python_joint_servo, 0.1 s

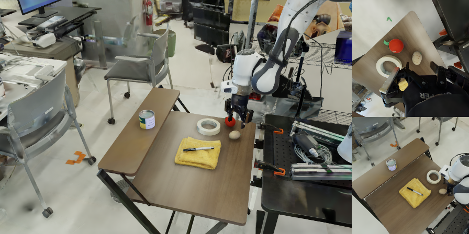R joints -32 28 14 -137 -22 163 -55, 471 -119 83, 1 1 -100, -83 56 0, 72. Camera 393 1059 882, 25 -80 -55, -95 -30 0
arm.servo_j([-0.567, 0.484, 0.246, -2.391, -0.388, 2.852, -0.953])
arm.gripper.move(0.072)

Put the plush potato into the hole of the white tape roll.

arm.servo_j([-0.478, 0.617, 0.153, -2.322, -0.438, 2.922, -0.901])
